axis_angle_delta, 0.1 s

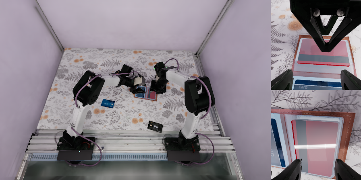R 337 -159 39, 2 20 -98, -16 -97 -20, 41. L 360 -90 46, -9 -88 -47, -99 11 -1, 58. Camera -110 4 850, 49 -4 -87, 0 -100 4

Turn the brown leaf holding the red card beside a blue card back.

right position: 0.0 0.0 0.0; gripper: 4.2
left position: -0.6 -0.5 -1.4; rotation: 0.20 0.56 -0.81 2.3; gripper: 5.8
